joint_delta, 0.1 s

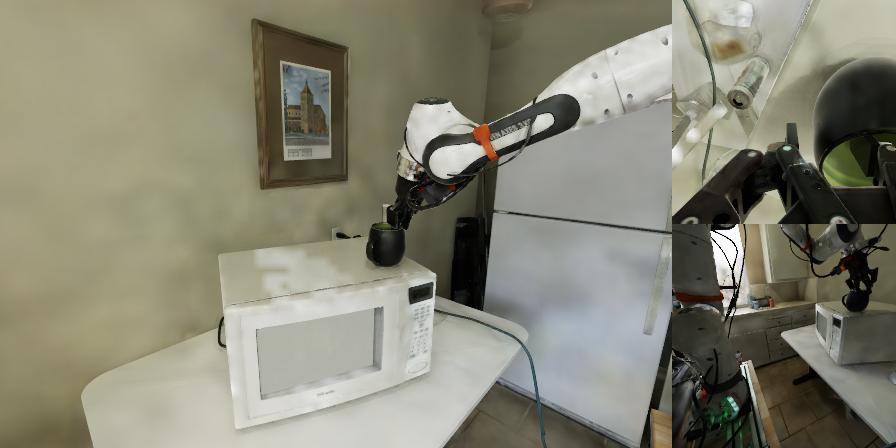R joints 0 7 1 -103 -18 131 11, 690 -37 407, 33 -23 -92, 7 97 -22, 44. Camera 221 721 624, 67 -71 -23, -73 -68 -1

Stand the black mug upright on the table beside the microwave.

R501517497508484521517499
